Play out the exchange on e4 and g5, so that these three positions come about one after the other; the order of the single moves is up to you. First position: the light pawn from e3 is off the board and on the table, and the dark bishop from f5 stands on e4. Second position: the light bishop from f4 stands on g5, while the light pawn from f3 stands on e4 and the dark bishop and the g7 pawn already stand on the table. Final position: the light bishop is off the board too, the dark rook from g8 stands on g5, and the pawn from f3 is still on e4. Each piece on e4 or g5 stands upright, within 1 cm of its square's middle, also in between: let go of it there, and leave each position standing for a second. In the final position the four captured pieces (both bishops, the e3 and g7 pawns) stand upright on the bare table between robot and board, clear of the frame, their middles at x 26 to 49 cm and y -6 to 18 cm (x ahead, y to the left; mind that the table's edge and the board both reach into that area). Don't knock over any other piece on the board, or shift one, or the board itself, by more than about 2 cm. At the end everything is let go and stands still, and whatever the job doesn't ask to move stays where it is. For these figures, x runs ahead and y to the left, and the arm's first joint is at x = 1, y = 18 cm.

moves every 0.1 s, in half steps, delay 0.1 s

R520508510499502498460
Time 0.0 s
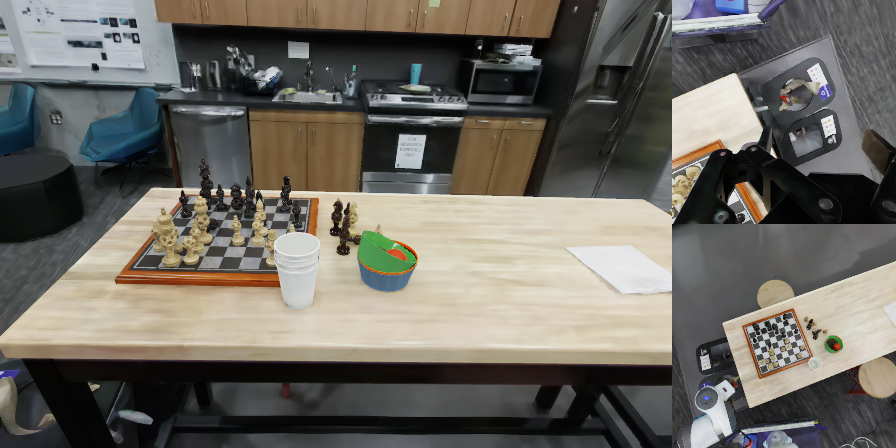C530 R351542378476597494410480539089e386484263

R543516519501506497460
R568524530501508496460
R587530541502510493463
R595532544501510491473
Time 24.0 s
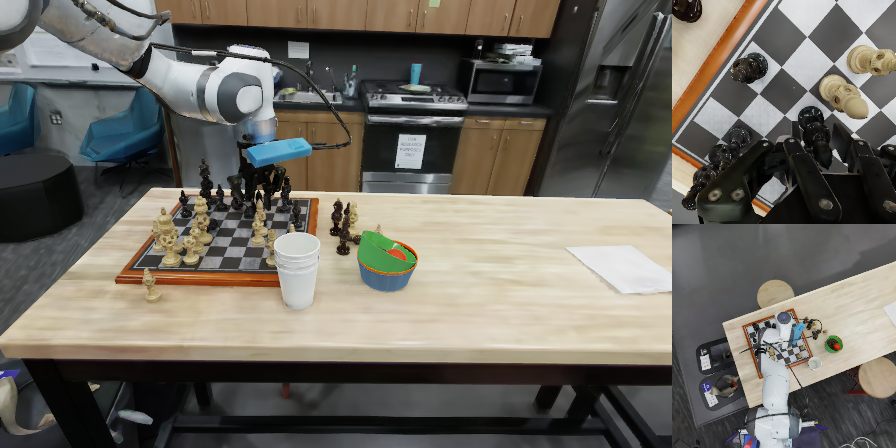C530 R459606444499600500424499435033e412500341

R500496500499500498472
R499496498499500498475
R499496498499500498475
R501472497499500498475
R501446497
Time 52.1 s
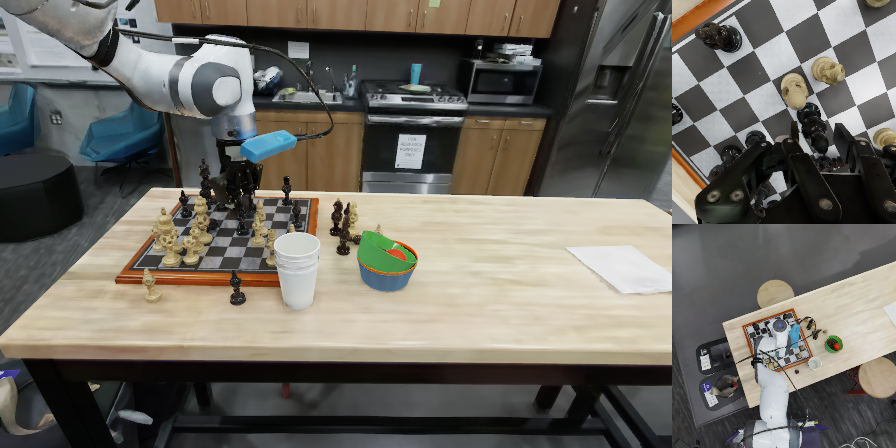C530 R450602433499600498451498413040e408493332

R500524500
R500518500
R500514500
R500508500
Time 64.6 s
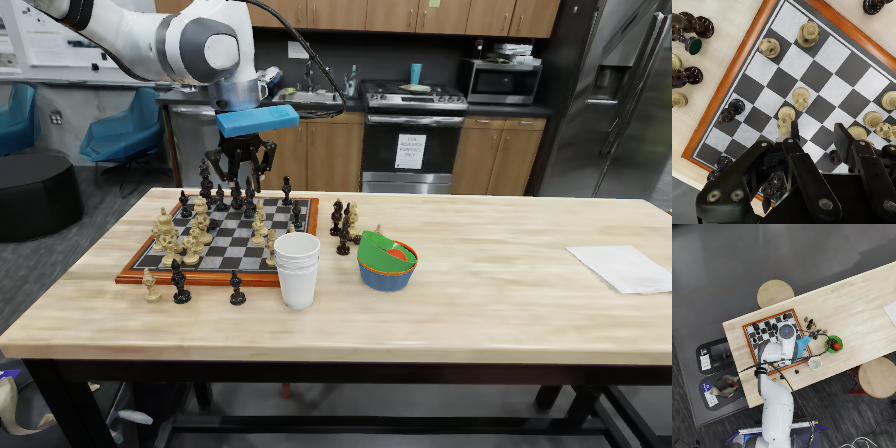C530 R458585424504600501416504446040e405486319

R507520544497506510500
R506520540497506510500
R505520538497506510500
R505520537497506510500
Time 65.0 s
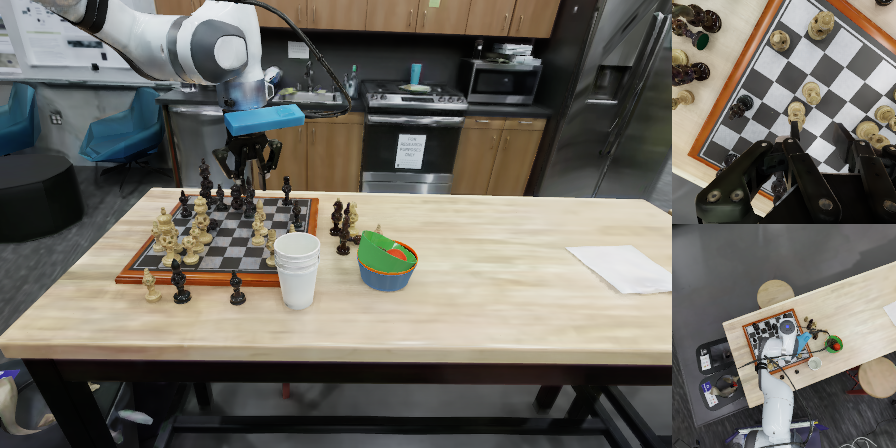C530 R460586428503600501415503447040e406488323

R504520535498506507500
R504520535498506507500
R500520530499506509500
R498518524497504510500
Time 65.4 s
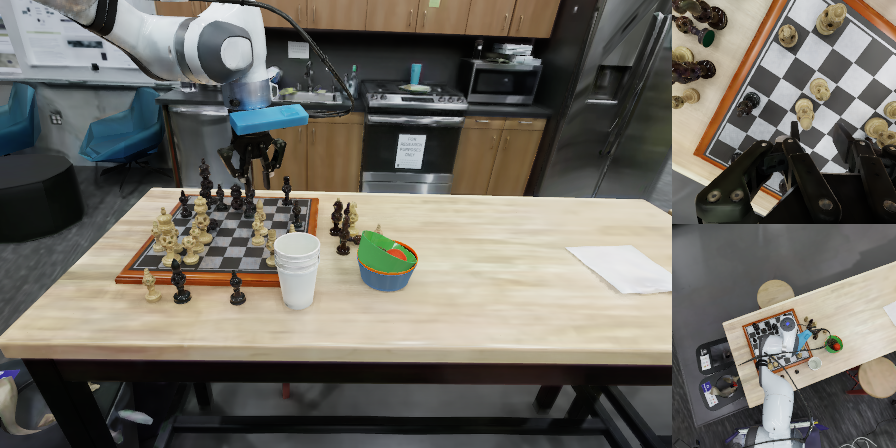C530 R462586431504600501415504448040e408489326

R494518519497504510500
R493516515497504510500
R493516515499504509500
R492516513499504509500
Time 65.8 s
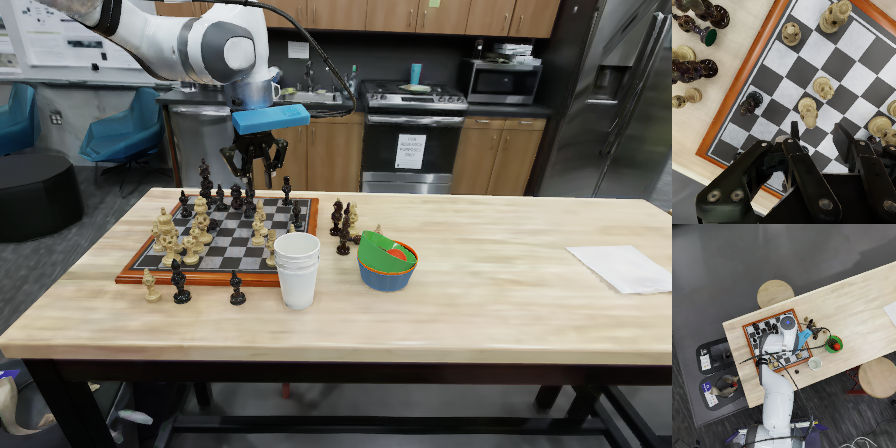C530 R462586432503600500414503448040e408490327

R494516513498502507500
R495512510
R496506508
R497502503
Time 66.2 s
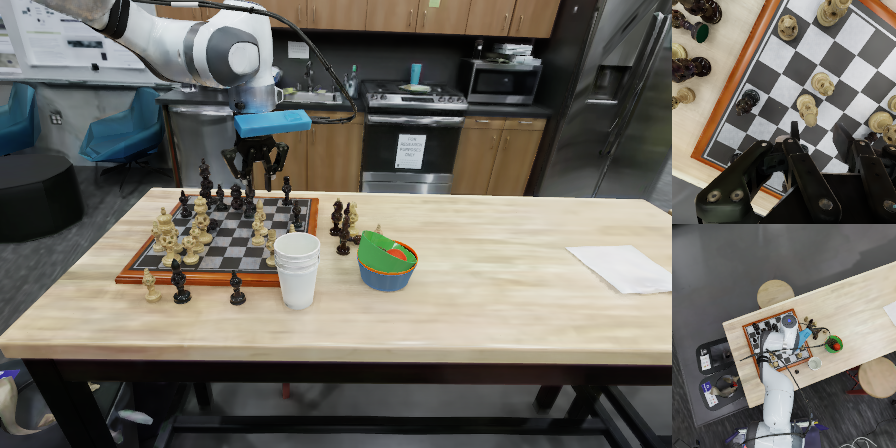C530 R461588433500600500414500450040e409491329

hold
R499496496
R499496496
R499496496
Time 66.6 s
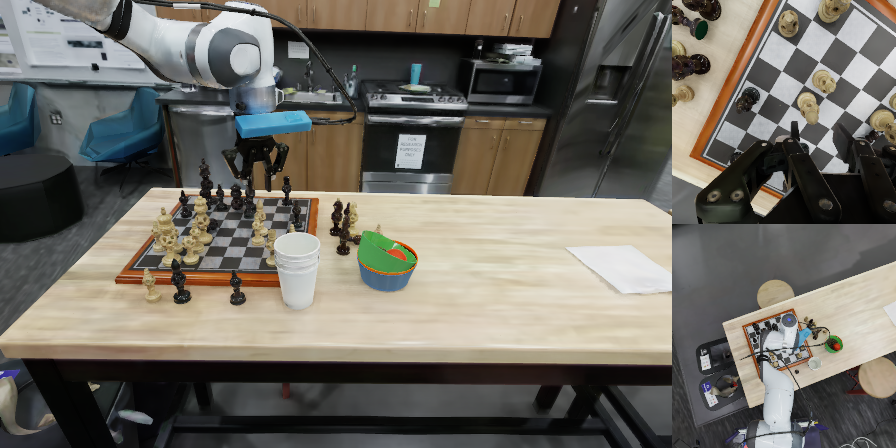C530 R461589434500600500414499450040e409492330

R499498496
R499498496
R499498496
R499498496
R499498496
R498524494
R498548494
R498564494
R500556500
R504556505
R505550509
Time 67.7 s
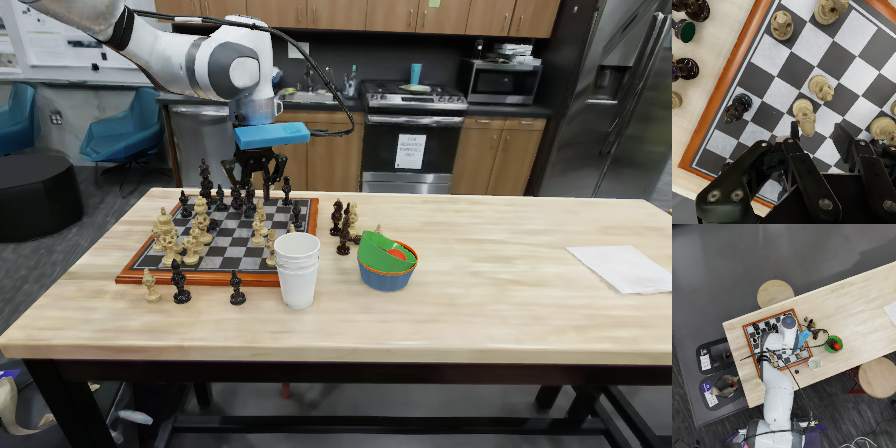C530 R460595432499600498414498450040e410492331

R506546511
R506544511
R506540511
R505536509
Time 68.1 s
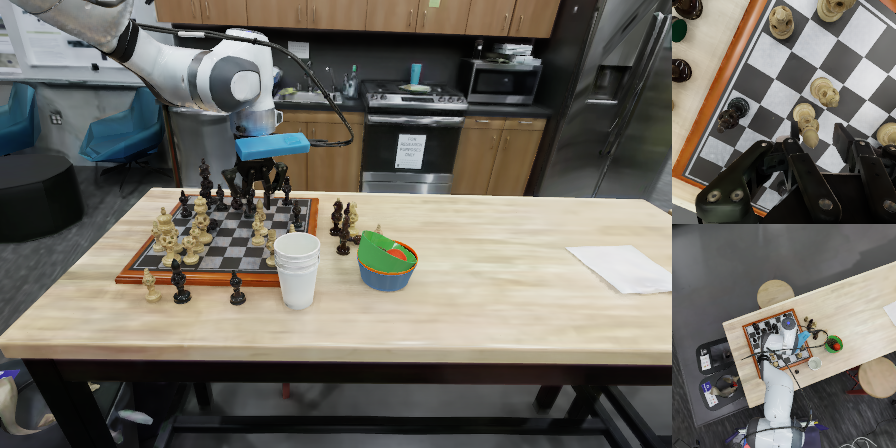C530 R460599432499600498414498450040e410493332

R505534509
R505534509
R503532509
R503526509
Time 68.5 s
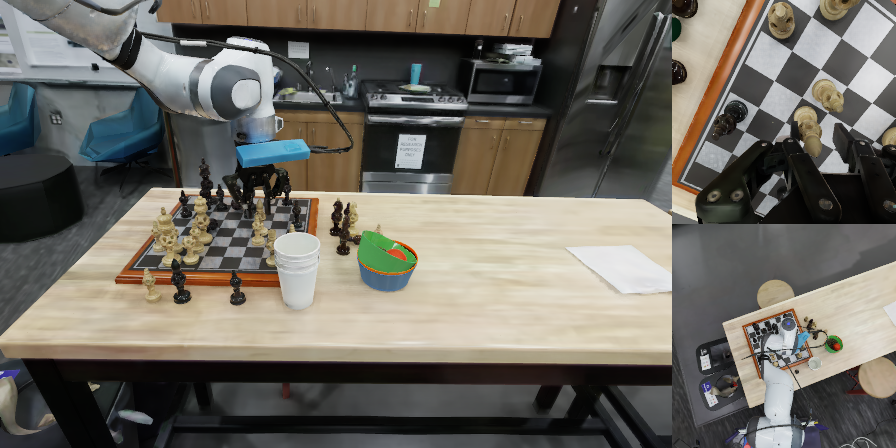C530 R460602432499600498414498450040e411494333

R503522509
R506516511
R506514511
R505514509
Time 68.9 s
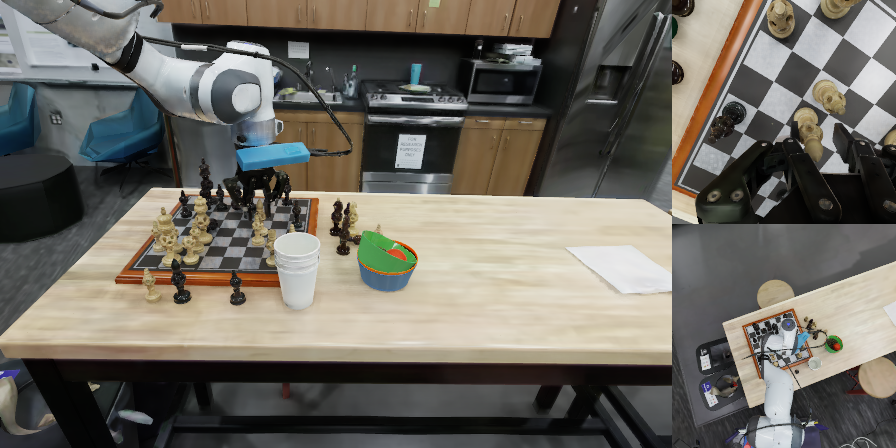C530 R460604432499600498414498450040e411494333

R505514509
R503514508
R502510506
R501506504
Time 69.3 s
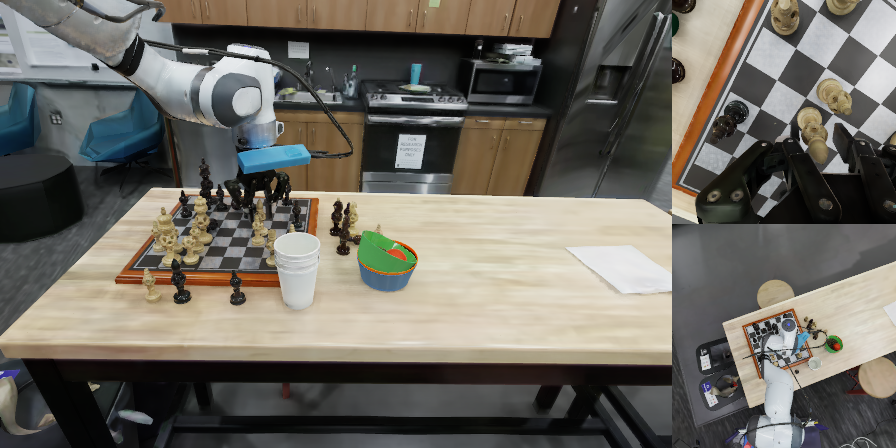C530 R461605433500600499414499450040e411495334

hold
hold
hold
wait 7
R500496500500500500460
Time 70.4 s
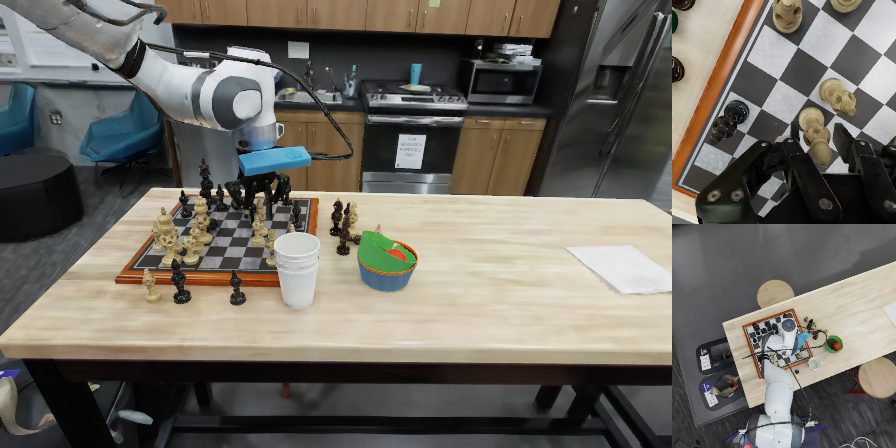C530 R461606433500600500414500449040e411495334

R500496500500500500460
R500496500500500500463
R499496498500500500473
R499496498500500500475
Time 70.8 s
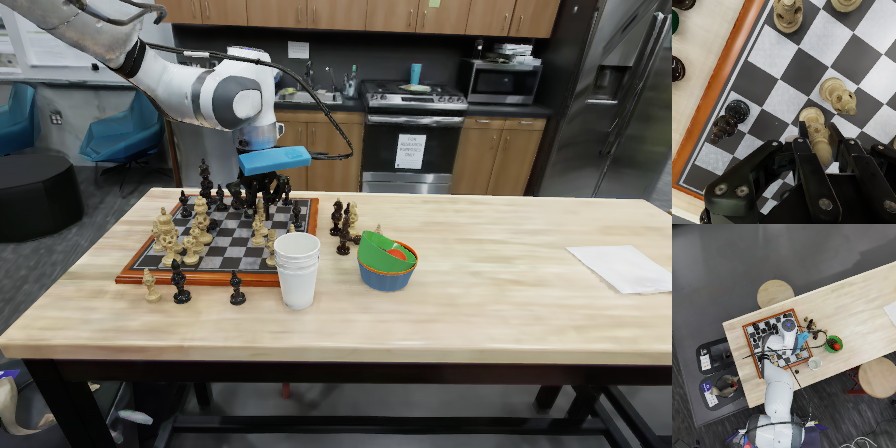C530 R461606433500600500414500449025e411495334

R499496498500500500475
R499470498500500500475
R499442498
R499446496
R497460492
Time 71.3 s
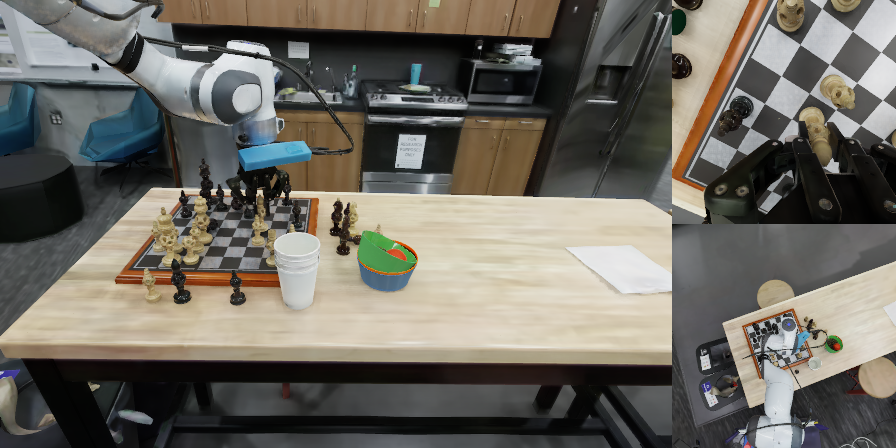C530 R461602434500600501414501449025e411494333

R497482491
R497500492
R499506492
R499506492
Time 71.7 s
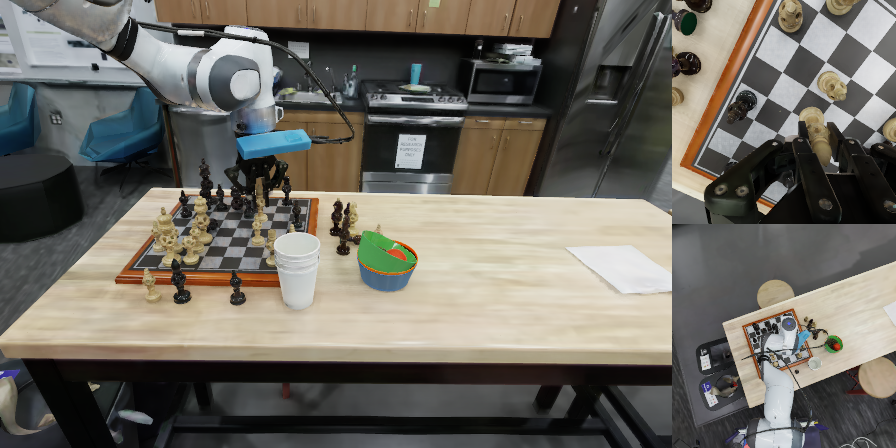C530 R461598434500600502414501449025e410493331

R500506494
R501506497
R502504499
R502504499
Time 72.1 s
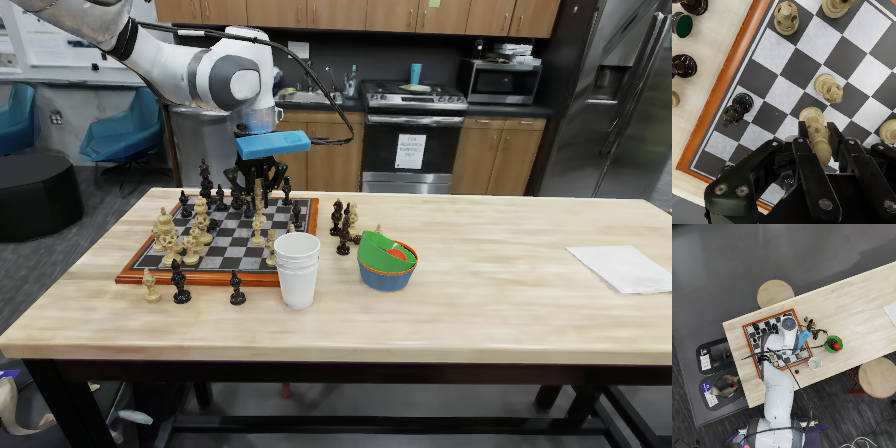C530 R461598433499600500414500449025e410493331

R503504501
hold
hold
hold
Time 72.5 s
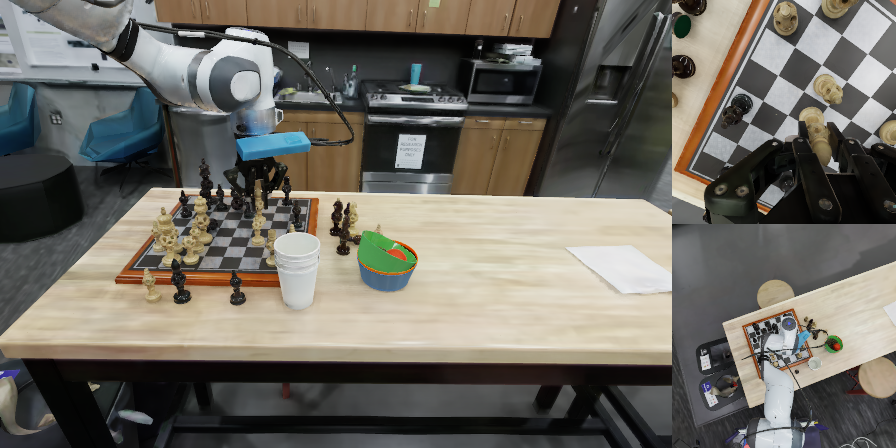C530 R461598433499600500414499449025e410493332

R513494512499490498490
R522490524499478498490
R537492542499464498490
R547496553499458498490
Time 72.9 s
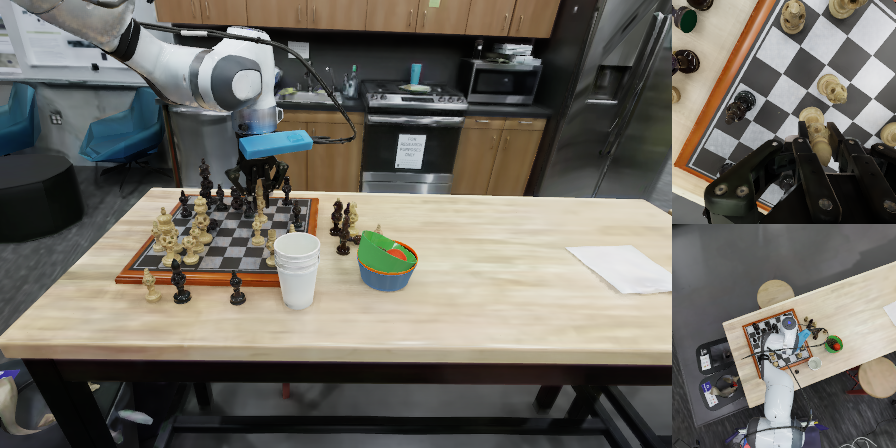C530 R462598434500600500417500444025e411494333

R540502545500468500490
R536512540498474501490
R528518537498476501490
R522524532498476501490
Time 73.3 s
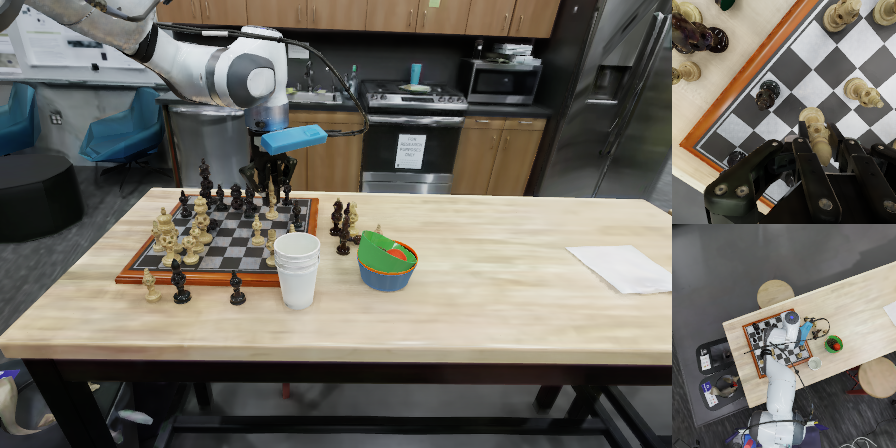C530 R467598439500600500427500432025e414498337

R517526528500478500490
R512526521499482498490
R508516516499488498490
R505512513501492497490
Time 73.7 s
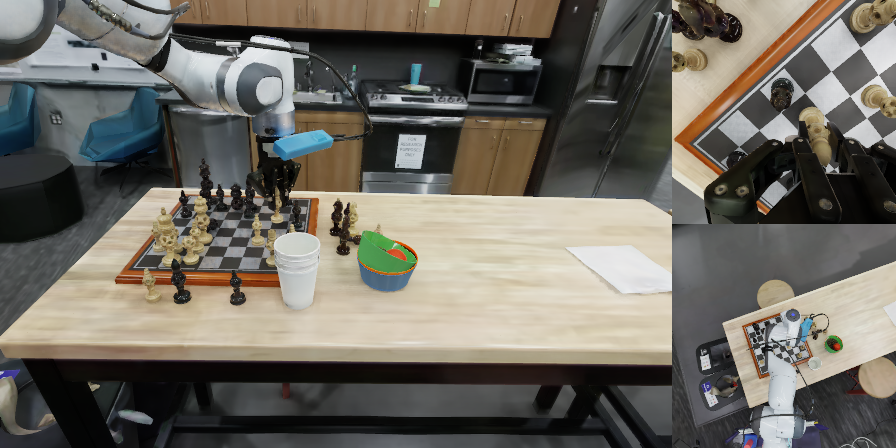C530 R469602442499600499433499425025e416501340

R504512511502494499490
R506514511
R506516511
R506518511
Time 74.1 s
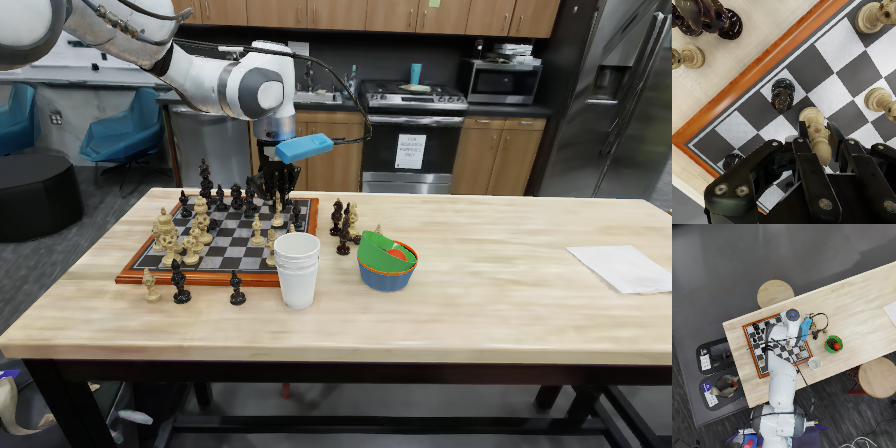C530 R469604442499600498435498424025e417502341

R505512513
R503508514
R503502514
R503502514
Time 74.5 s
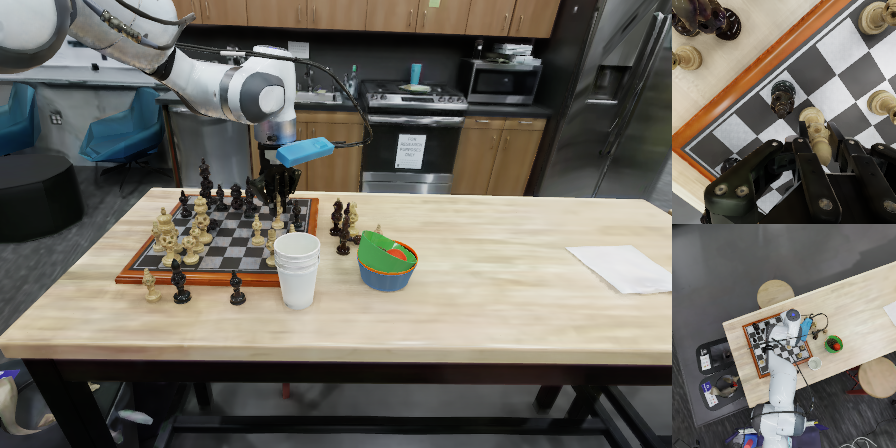C530 R469606442499600498435498424025e417503342

R504502511
R504502511
R503502509
R503502508
R501502504
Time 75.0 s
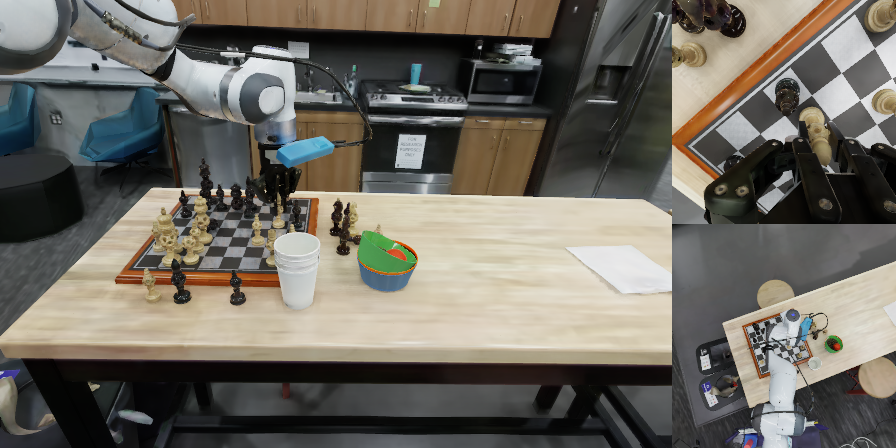C530 R470606443499600500436499424025e417503342

hold
hold
hold
R500502500499498498515
R500500500499498498515
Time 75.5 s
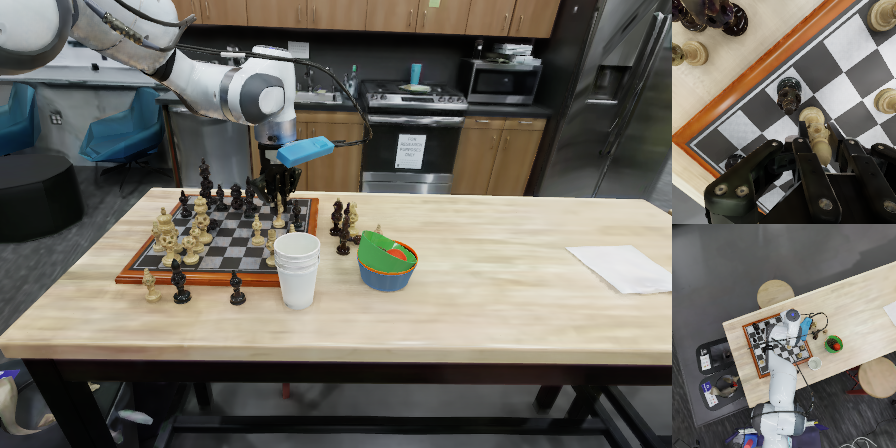C530 R470606443500600500436500423025e417503342

R500500500500498500515
R500500500500500500509
R500496500
R500494500
